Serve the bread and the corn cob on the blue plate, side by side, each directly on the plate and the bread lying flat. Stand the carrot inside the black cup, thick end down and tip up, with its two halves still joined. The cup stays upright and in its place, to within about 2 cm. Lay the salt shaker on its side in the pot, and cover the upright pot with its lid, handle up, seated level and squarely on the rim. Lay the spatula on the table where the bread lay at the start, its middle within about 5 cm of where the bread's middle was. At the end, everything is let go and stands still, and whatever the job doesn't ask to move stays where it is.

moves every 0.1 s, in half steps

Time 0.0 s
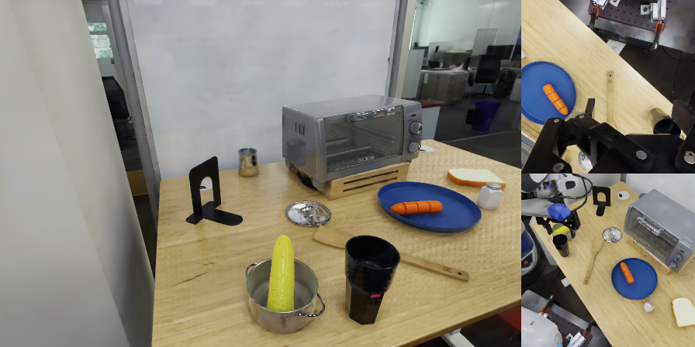C525 R588515339518598499447509415088e673450270

R500504506500498500470
R499506511500498500470
R500514527499494498472
R499522542499492498482
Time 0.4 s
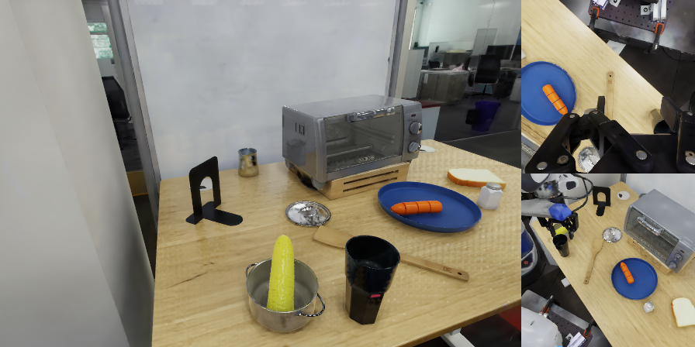C525 R588516339519598499448509415068e673450271

R499534563499488496491
R498542578496484495500
R499548589496482495500
R498550593496482493500
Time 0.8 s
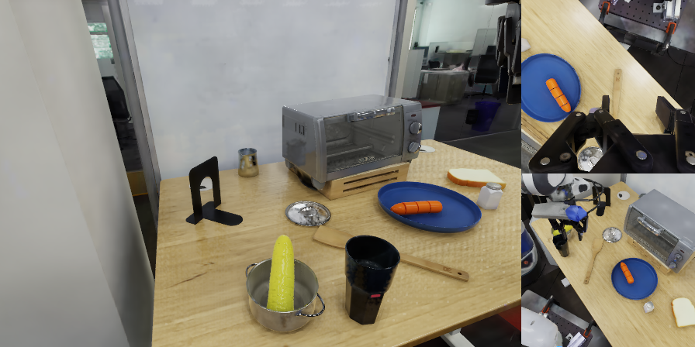C525 R588523349521598498454508412059e668448276

R498550593496480493500
R496548594496480493500
R494548594496480495500
R493548595496480495500
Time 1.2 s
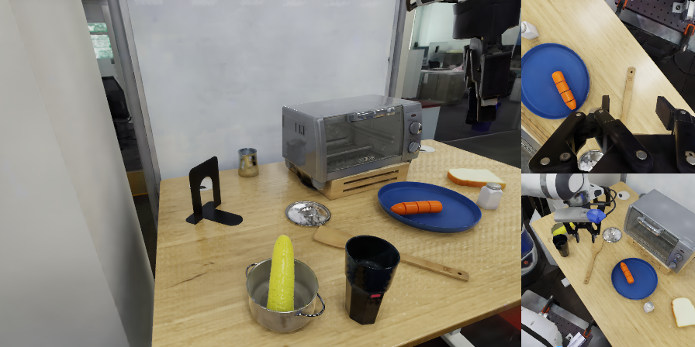C525 R588531361524597498462507408059e661446283

R494548592498480494500
R494550592498480492500
R493552590498480492500
R493554590496480493500
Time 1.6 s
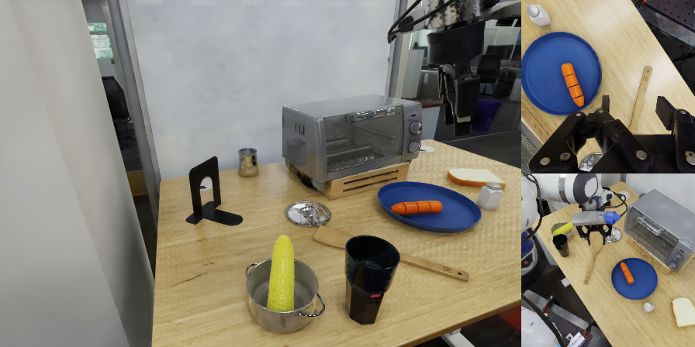C525 R588540371527596499471507405059e653445291

R493558590496482493500
R495560590496482495500
R494562588496480495500
R496564585498480494500
